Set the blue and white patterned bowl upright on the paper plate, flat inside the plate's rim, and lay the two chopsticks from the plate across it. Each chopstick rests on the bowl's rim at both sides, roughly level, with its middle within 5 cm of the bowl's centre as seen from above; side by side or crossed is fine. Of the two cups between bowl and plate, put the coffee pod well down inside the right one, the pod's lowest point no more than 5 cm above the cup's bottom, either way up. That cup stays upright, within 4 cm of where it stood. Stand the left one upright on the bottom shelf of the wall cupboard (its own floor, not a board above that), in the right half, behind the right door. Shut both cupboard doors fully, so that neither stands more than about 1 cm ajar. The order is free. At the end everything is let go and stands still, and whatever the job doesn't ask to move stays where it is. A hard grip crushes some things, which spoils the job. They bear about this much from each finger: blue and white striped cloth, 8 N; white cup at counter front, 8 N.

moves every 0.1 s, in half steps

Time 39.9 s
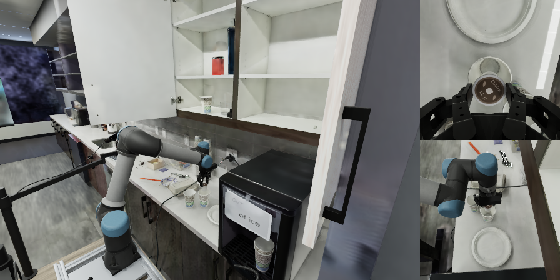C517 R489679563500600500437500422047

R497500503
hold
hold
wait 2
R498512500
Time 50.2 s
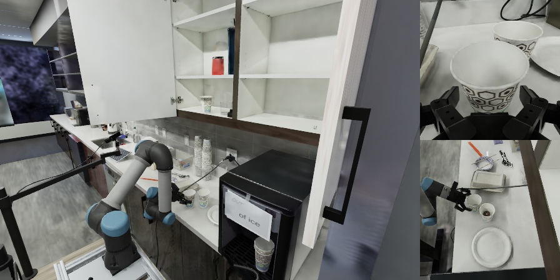C517 R462708561575547547553501415085

R511504506
R507502503
R507502503
R504502501500500500491
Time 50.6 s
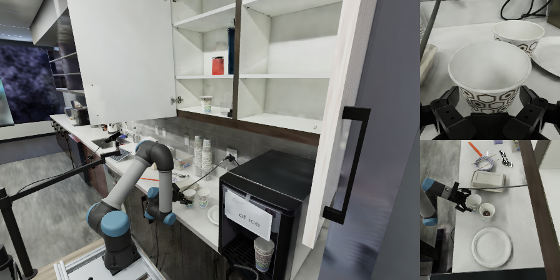C517 R463708561575547547553501415085

R504500501500500500491
R502500500500500500491
hold
R502490500
R502478500
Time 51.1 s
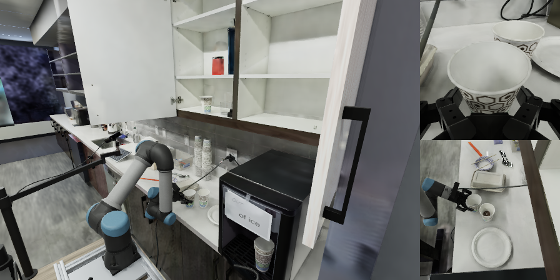C517 R463708561575547547553500415076

R500468500
R500464500
R500464500
R500464500
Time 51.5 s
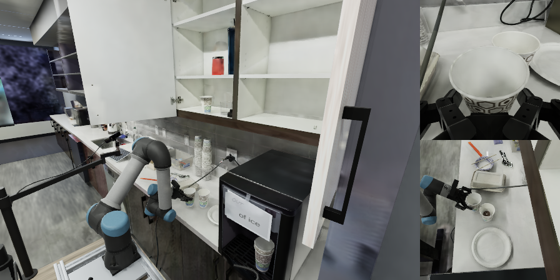C517 R463702561575547546553500415076

R500464500
R500462500
R500462500
R500472500
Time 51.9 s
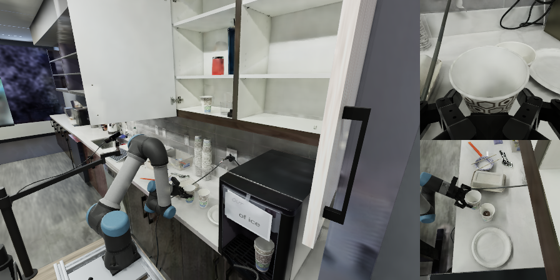C517 R463696561575547546553500415076

R500472500
R500470500
R500462498
R500462498
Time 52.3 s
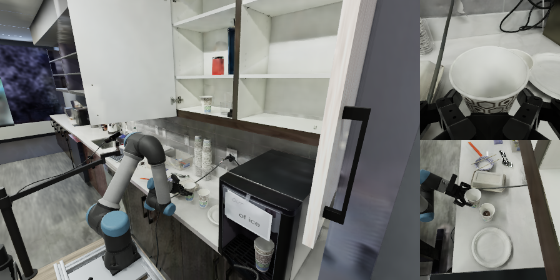C517 R463691561575547546553500415076

R500462498
R500462500
R498464500
R498472500
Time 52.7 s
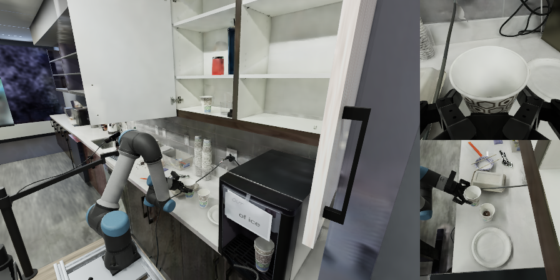C517 R464685561575547546552500415076

R498472500
R498470500
R498462498
R498462498
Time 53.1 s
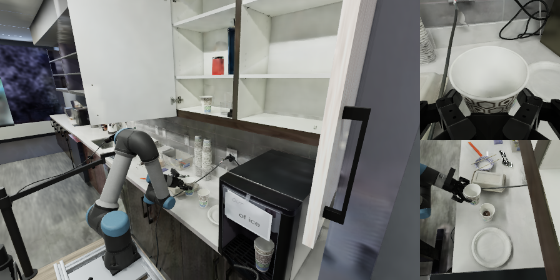C517 R464680561575547546552500415076

R498462498
R500464500
R500464500
R500472500
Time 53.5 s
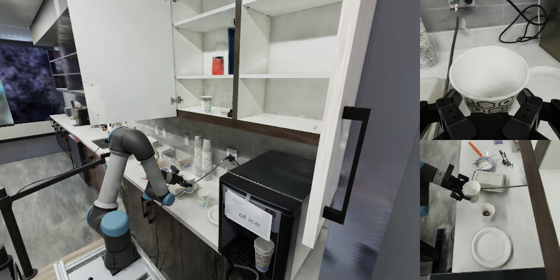C517 R463674561575547546553500415076

R498482500
R500492500
R500494500
R500494500
R498494500
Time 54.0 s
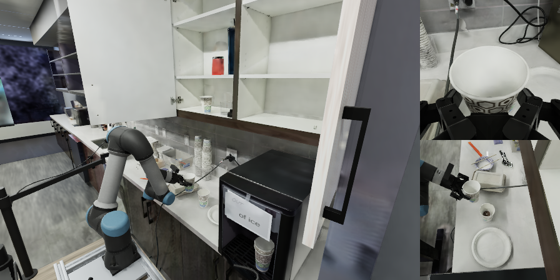C517 R464673561575547546552500415076

R498496500
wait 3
R505496503
R524484505500502500500
R549468508500504500500
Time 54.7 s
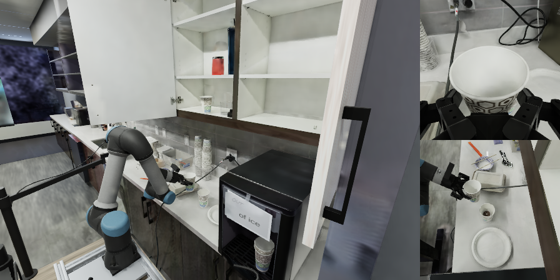C517 R466671562575547546552500415076

R580446509500508500500
R604426506498508500500
R625404500500510500500
R636382487500510500500
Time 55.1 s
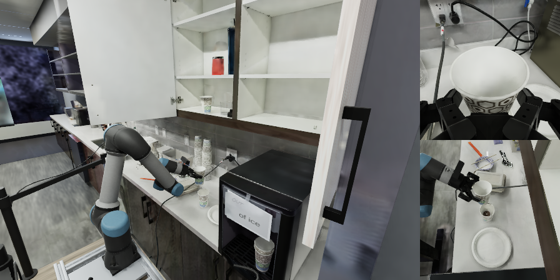C517 R485658563577548542547500412076

R645360471500512500500
R649340449500512500500
R644324430500512500500
R632312412500514500500
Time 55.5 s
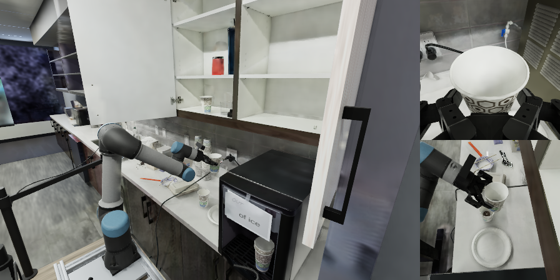C517 R511629553580548536541500409076

R613302396500514500500
R591298380502514498500
R567300373502512498500
R542310372500512498500
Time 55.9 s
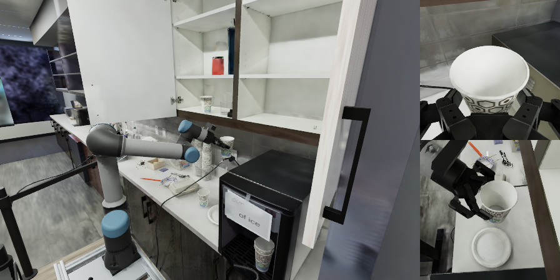C517 R526593532583548529533500406076

R520324377500512498500
R502342385500510498500
R489364400500508498500
R482388418500506500500
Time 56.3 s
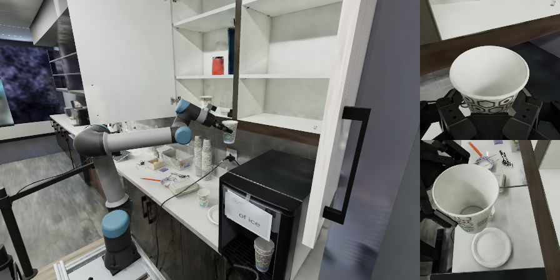C517 R526565512585548524527500404076

R483418440500506500500
R488450462
R494478483
R501492494
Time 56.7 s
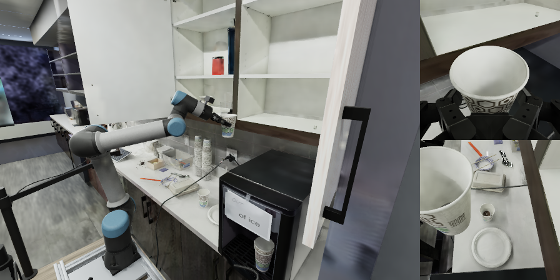C517 R524557506585548522525500403076

R502496498
hold
hold
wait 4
R509494504500498500500
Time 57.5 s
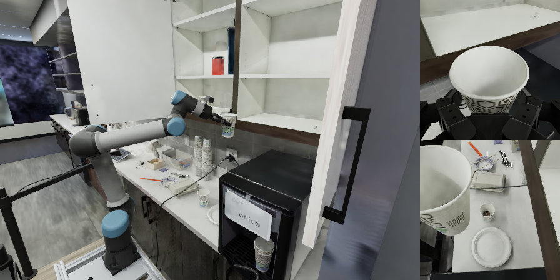C517 R524556506585547522525500403076

R516488509
R523482513500494500500
R523482513
R523480513500494500500
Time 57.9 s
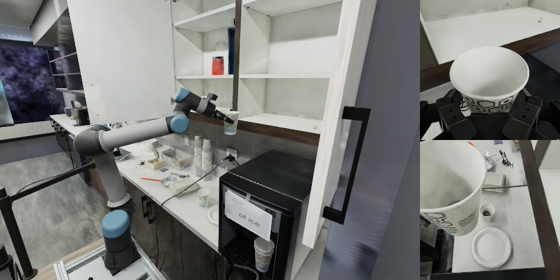C517 R528553508585547525528500404076

R523480513500494500500
R524480515500494500500
R524482515500494500500
R523482513500494500500
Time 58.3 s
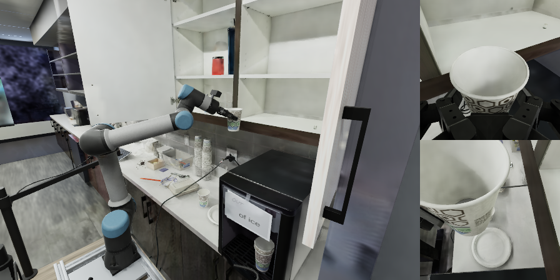C517 R532549510584547528531500405076

R519486512
R519486512500496500500
R519484512500496500500
R522482516500494500500
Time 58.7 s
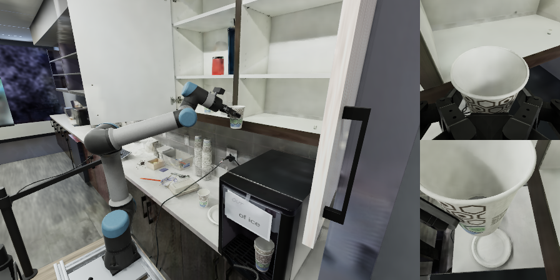C517 R536546512583547530534500406076

R524482515500494500500
R523482513500494500500
R523482513500494500500
R523482513500494500500
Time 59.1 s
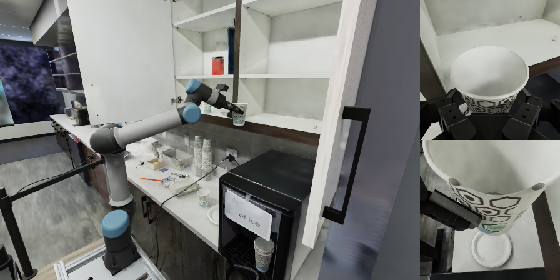C517 R540542515582547533538500407076

R521486512
R521486512500494500500
R523488513
R526486515500492502500
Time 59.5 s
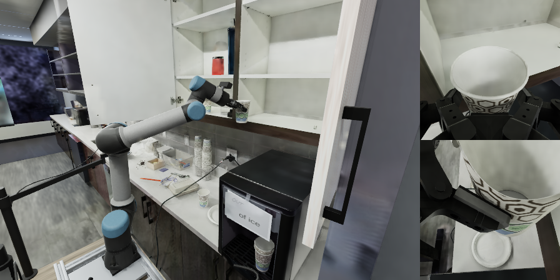C517 R544539517581547536541500409076

R523490513
R524492515500494500500
R527494519500494500500
R529494520500492500500
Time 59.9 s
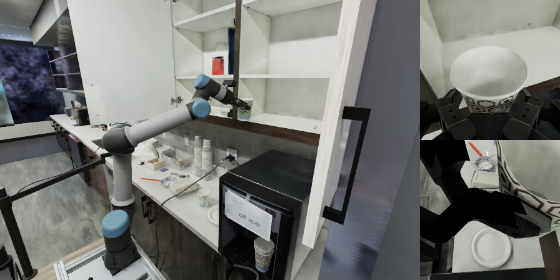C517 R548537519579547539544500410076

R525496519500494500500
R524498517500494500500
R527500519
R529502520500494500500
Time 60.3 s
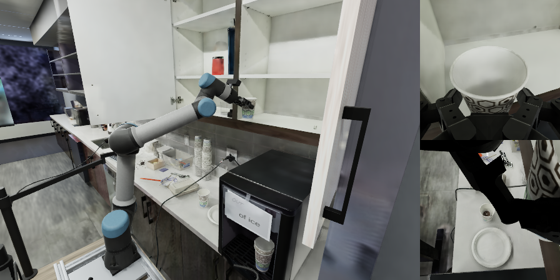C517 R553536522578547542547500412076

R529504520500494500500
R527502521500492500500
R527502523500492500500
R527502521500494500500
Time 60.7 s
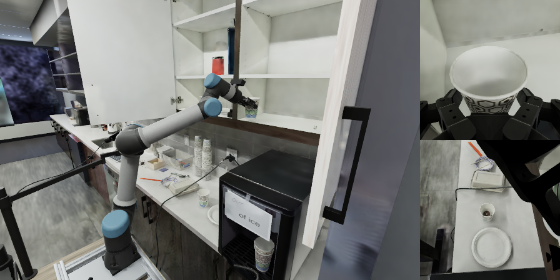C517 R558536526576547545551500414076

R522504518500494500500
R522504518
R523506522500494500500
R527506523500494502500
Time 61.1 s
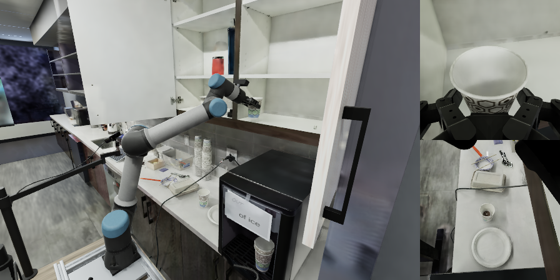C517 R562537528575547547554500416076

R527506523500492502500
R527506523500494500500
R525506519500494500500
R520514516
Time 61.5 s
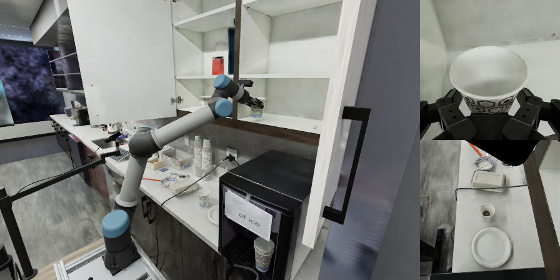C517 R567537532573547550557500418076

R515520513500496500500
R508522509
R504518507
R501514504
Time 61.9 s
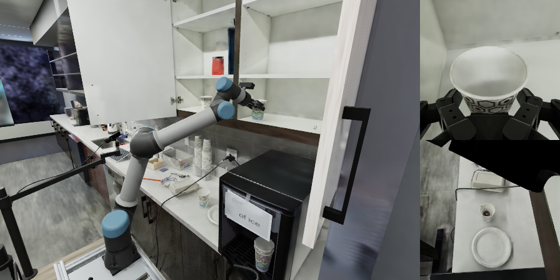C517 R569540533572547551558500418076

R499512504
R497512503500500500509
R497510503500500500509
R497506503500500500509
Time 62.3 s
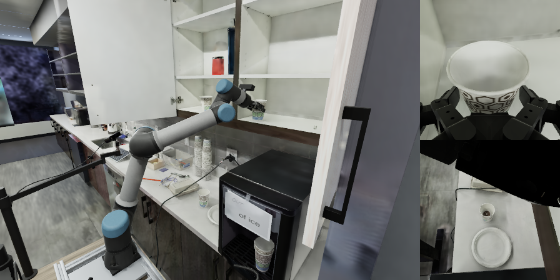C517 R569543533572547551558500418084

R497504503
R485502497
R475500489
R468498484
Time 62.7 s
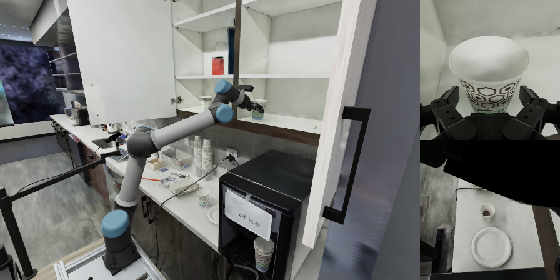C517 R567544532572547551558500418085

R474498485
R474498485
R473498481
R469498480
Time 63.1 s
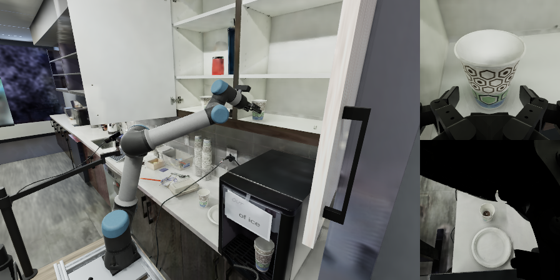C517 R562544528572547551558500418085

R469498480
R470498482500502500500
R471498480
R471498480500504498500
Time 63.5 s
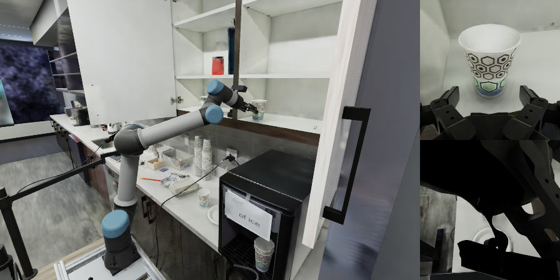C517 R557544525572547550557500418085

R479498486
R479500488502504498460
R479502488502506500460
R481502488502504500460
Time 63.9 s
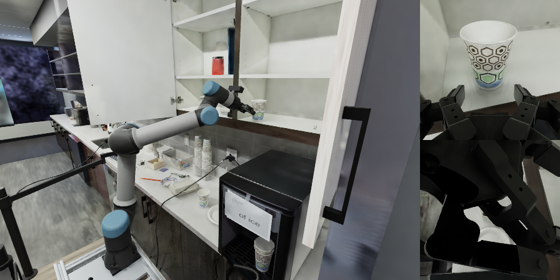C517 R554544523574546549555500416063

R483500489500504500460
R484502491500504498460
R479502488500508498460
R481502490502506498469
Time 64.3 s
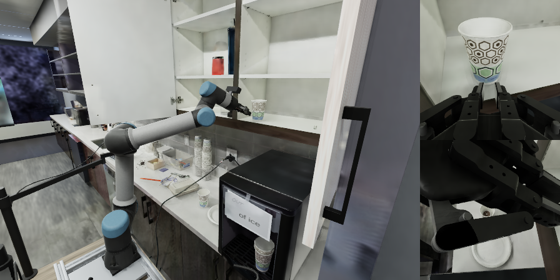C517 R552545520576546546552500414011

R482500494502506500483
R483502496
R485502495500504500500
R485502495
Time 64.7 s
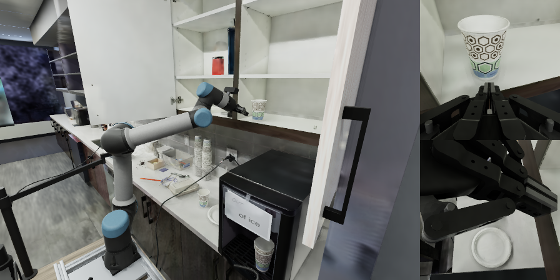C517 R549545519577546544550500413001

R487500495502504498500
R487500497
R489500496
R489500498500502500499
